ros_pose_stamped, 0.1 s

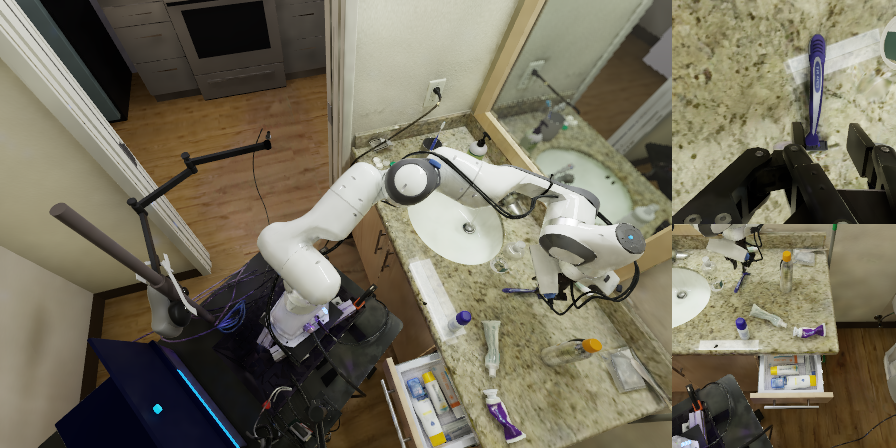R 525 486 88, -6 6 -100, -61 79 9, 37. Camera 296 -186 996, -35 39 -85, 74 67 0
pose: {position: {x: 0.5247, y: 0.4862, z: 0.0876}, orientation: {x: 0.323, y: -0.946, z: -0.040, w: 0.017}}
gripper: {position: 0.0373}

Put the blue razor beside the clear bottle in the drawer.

pose: {position: {x: 0.5252, y: 0.4892, z: 0.0721}, orientation: {x: 0.326, y: -0.945, z: -0.038, w: 0.015}}
gripper: {position: 0.0380}
